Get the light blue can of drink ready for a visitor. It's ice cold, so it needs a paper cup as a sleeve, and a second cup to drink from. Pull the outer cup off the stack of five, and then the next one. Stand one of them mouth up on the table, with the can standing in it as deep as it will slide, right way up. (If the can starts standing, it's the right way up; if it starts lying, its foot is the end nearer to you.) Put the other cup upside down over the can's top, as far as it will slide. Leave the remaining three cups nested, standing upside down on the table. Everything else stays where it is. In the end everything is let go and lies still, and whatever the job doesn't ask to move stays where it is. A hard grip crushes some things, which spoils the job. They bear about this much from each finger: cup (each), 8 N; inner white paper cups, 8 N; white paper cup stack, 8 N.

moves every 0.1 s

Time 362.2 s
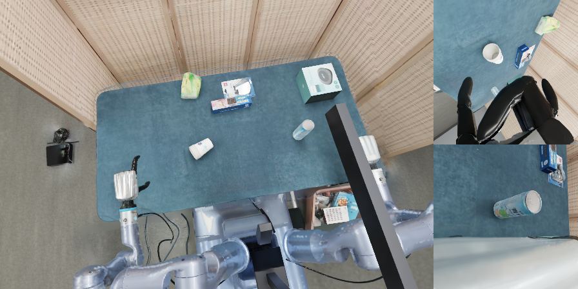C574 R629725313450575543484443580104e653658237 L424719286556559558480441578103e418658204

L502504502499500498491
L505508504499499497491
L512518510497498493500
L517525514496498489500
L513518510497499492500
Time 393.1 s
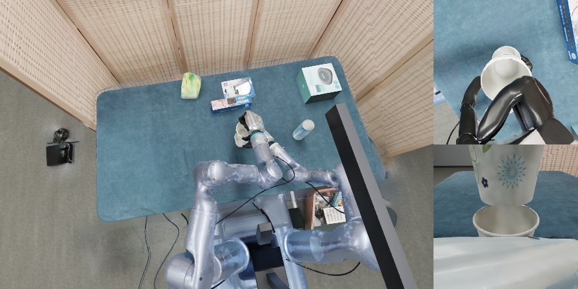C574 R531766332403523491490500600064e610694270 L528730331500600499520501598073e494653272

R500500500500500500528
R500500500500500500515
R500500500500500500505
hold
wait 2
R504499500 L498500500
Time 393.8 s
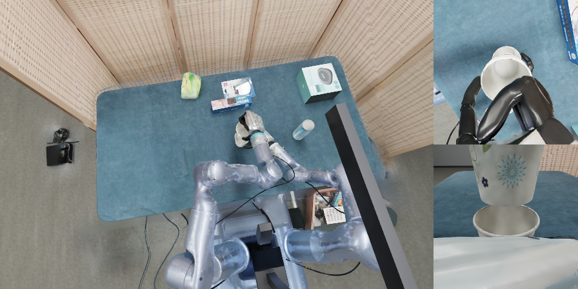C574 R531766332403523491490500600077e610694270 L528730331500600499520501598073e494652272

R507498500 L495500499500499500500
R517497501 L489499498500496500500
R524496502 L485499497500494500500
R533493505 L481499497500493500500
R535491506500499498500 L479500496500493500500
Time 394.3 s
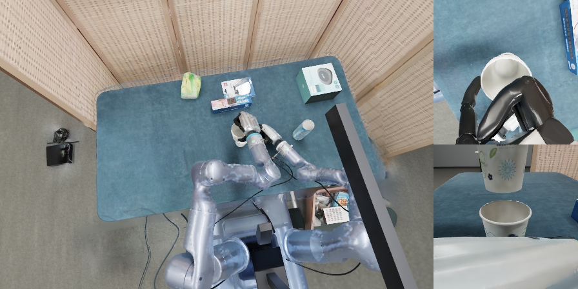C574 R540763333403522491490500600077e616690270 L523730330500600499514501599073e493652273

R523494504 L486500498500496500500
R521492506501498495500 L487500498500496500500
R523487508502497492500 L485499497500495500500
R523486511503498493500 L485500497500495500500
R521484511502496492500 L486500497500495500500
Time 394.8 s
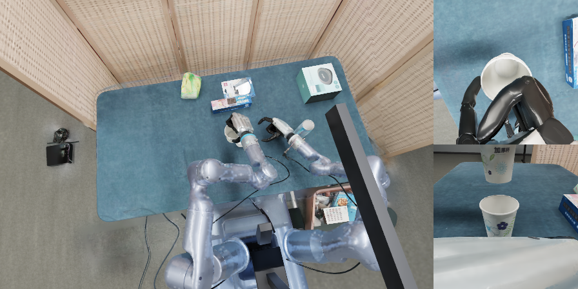C574 R553757338406533488487498599077e624679272 L515729329500600500505500600073e490652273

R523483510502494488500 L485500497500495500500
R525480514504495488500 L485499498500495500500
R525481512504495488500 L485499497500495500500
R527483509504494487500 L484500497500495500500
R526483509504495488500 L485500497500495500500
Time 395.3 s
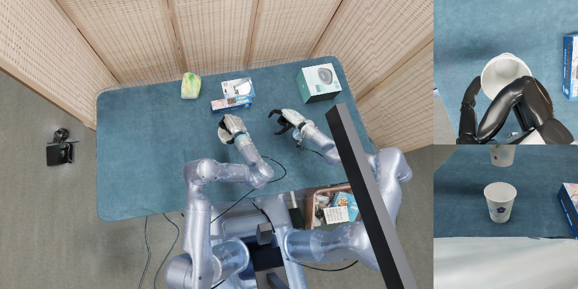C574 R566748344417553483477495597077e628663275 L508729327500600500496500600073e487651273

R528484507503495488500 L484500497500495500500
R530485505503494487500 L484500497500495500500
R530486506504495488500 L485500497500495500500
R530487504504495488500 L485500497500495500500
R532487501503495487500 L484500497500494500500
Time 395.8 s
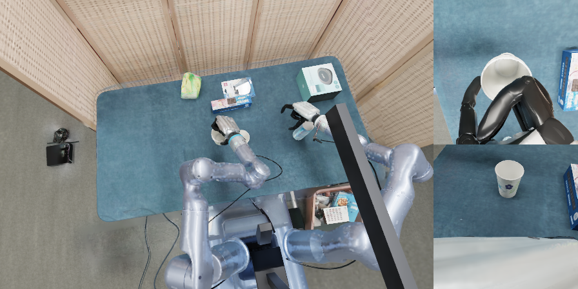C574 R581741346432570479467495594077e631650274 L501729326500600500488500599073e484651273

R531488501503496488500 L484499497500495500500
R531489499504495488500 L485499497500495500500
R533490497504495488500 L485499497500495500500
R532490497503496489500 L486500497500495500500
R520494498502497493500 L491500498500497500500
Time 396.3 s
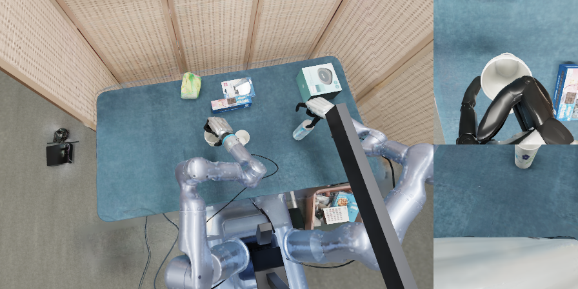C574 R596736346449583479459497591077e632641271 L494728324500600500480500598073e482651274

R516497497501498494500 L493500499500498500500
R515496496502497495500 L493500499500497500500
R517496497502498494500 L492500498
R514498497501498495500 L493501499
R512499497500499497500 L494501499500498500500
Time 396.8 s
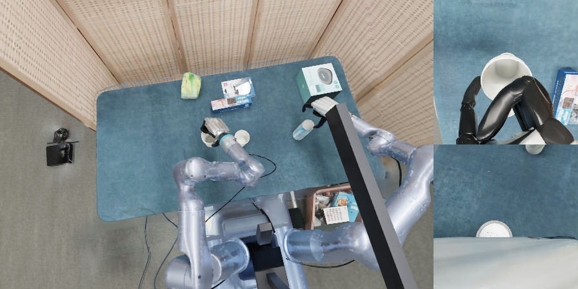C574 R603734344457588479455499589077e633637269 L491728324500600500477500597073e480651274

R510499497501499497500 L496500500
R506498499 L498500500
R505499498500500499500 L498501499
R506499498500499498500 L497500499500499499500
R507499498 L496500500
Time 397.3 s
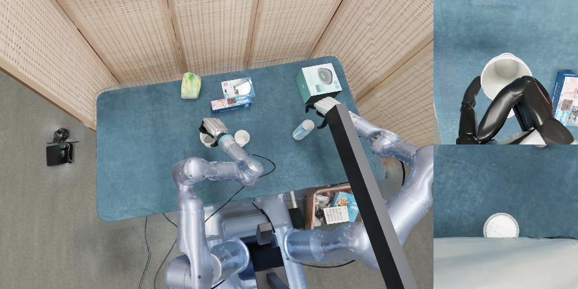C574 R606733344461590480453499588077e633636269 L490728323500600500476500597073e480650274

R508499498501499498500 L497500500500498500500
R505499499
R503500499
hold
hold
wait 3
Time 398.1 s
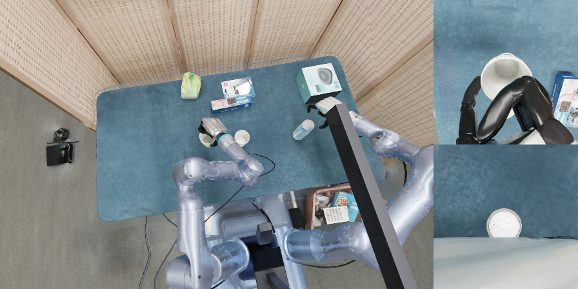C574 R608733343462591480453499588077e634636268 L489728323500600500474500597073e480651274

R497510497499501500491
R494518495499501500491
R491520493
R493511496
R494508498
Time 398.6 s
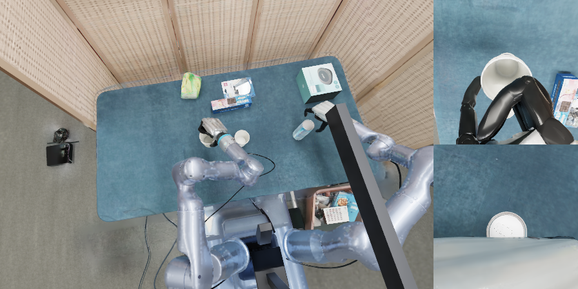C574 R606739342463591480453500588076e635640268 L489728323500600500474500597073e480651274

R495509498
R495510497
R496509497
R496507498
R496507498
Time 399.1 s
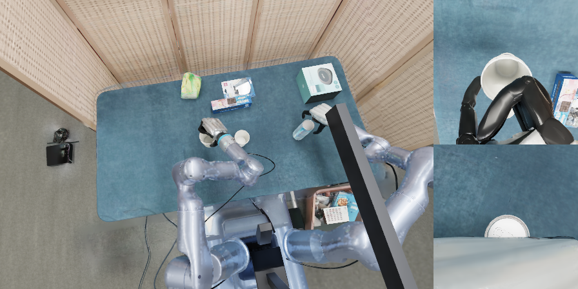C574 R605743341463591480453500588076e635642269 L489728323500600500474500597073e480651274

R495507498
R496506499
R497503499
hold
hold
